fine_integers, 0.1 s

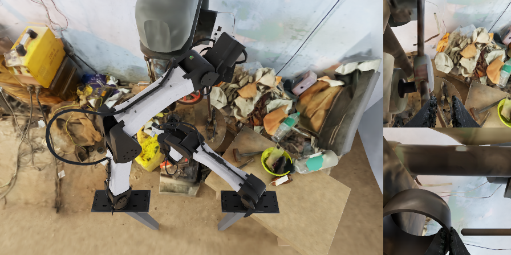R 444 79 381, 99 -14 -2, 2 0 100, 5. L 372 -115 826, 79 -22 -58, -27 -96 -1, 16. Camera -169 -23 1338, 51 0 -86, 1 -100 0
44405,7886,38072,12848,11184,11013,550,37213,-11453,82639,26653,-3806,13811,1623

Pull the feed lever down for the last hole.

44367,7462,38011,14290,10281,12654,0,37212,-11452,82643,26652,-3806,13811,1557
